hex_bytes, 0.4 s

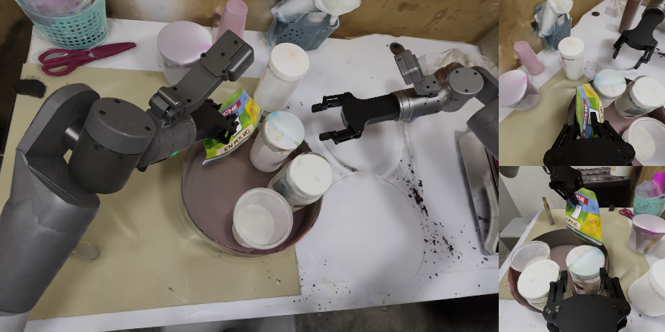R 252 504 318, -93 34 -17, -18 0 98, 54. L 62 462 285, 53 62 59, 75 -2 -66, 17. Camera 695, 20 90 38, 98 -21 0

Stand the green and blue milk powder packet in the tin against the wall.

8008008008008008004367287F48B681A7D1824FBB
